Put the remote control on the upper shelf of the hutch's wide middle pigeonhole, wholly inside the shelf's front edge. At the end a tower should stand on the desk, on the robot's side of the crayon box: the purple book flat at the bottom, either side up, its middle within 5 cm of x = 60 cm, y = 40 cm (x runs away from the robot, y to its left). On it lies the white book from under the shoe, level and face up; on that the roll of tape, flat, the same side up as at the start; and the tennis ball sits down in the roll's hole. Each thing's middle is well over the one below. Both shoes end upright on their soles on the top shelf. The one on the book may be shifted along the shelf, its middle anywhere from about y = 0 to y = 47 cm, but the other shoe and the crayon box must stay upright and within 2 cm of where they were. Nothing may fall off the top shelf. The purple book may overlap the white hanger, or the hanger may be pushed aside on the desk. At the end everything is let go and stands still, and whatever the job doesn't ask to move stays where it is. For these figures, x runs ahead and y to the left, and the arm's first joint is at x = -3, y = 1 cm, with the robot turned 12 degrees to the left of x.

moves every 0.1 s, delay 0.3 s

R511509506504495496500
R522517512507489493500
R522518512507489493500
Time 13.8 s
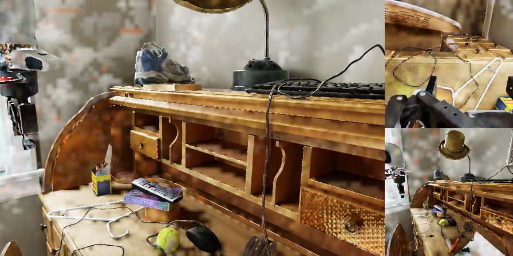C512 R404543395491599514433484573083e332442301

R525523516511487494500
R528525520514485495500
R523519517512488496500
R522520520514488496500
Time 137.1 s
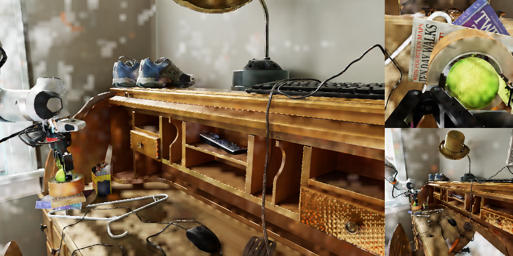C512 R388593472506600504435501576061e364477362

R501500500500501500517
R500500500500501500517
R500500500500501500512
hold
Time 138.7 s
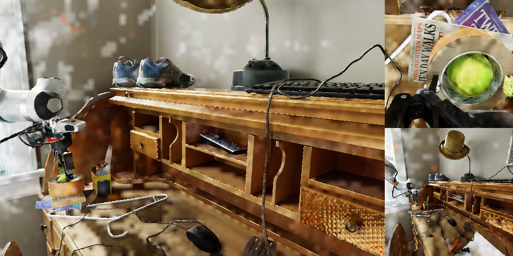C512 R389593472506600504436501576078e364477362

R490429487
R485426483498500502500
R482426480498499503500
R484448481497499503500
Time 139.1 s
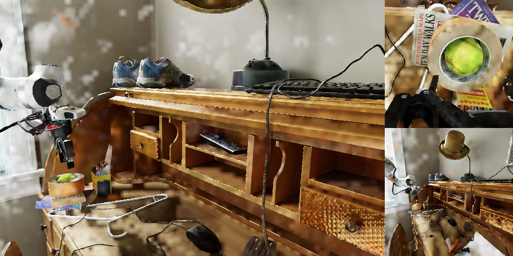C512 R390581474508599506436500577078e362473359

R488470482497498503500
R491490484497498503500
R493501486497497504500
R493503487497498504500
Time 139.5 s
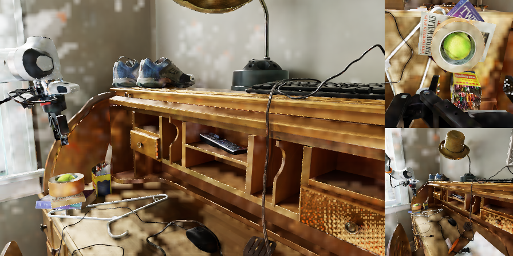C512 R387561473509599507437500578078e359465353

R494500489497497504500
R495498491498498503500
R496496494
R497496496
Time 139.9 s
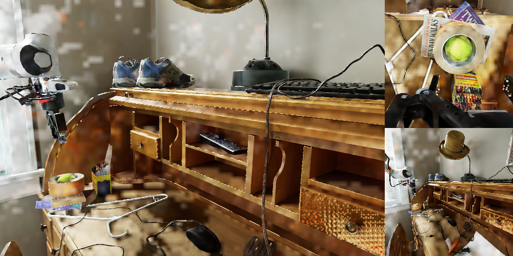C512 R386560471508599506437500578078e358464352

R498497498
R499498499
hold
hold
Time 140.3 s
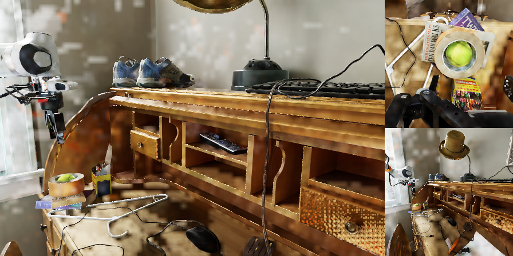C512 R385560469505600504436500576078e358463351

hold
hold
hold
hold
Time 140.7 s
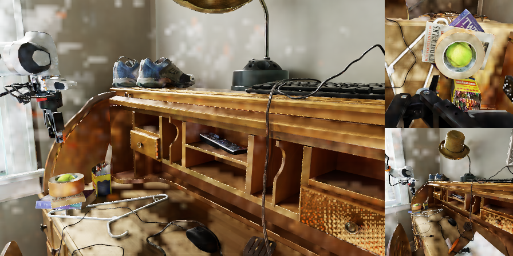C512 R385559469505600504435500576078e358463351

hold
hold
hold
hold
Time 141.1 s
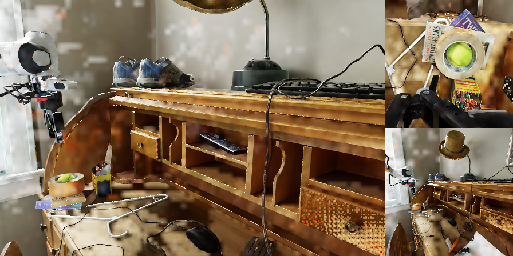C512 R385559469505600504435500576078e358463351

hold
hold
hold
hold
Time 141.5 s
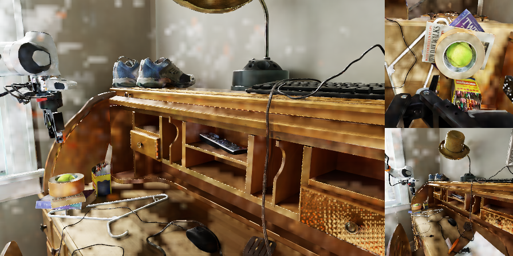C512 R385559469505600504435500576078e358463351

hold
hold
hold
hold
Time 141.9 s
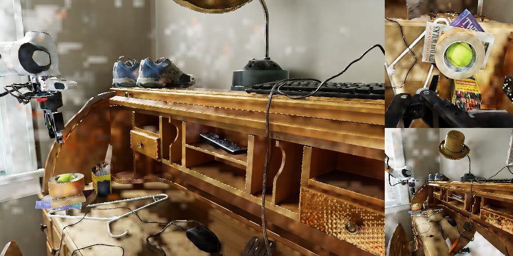C512 R385559469505600504435500576078e358463351

done
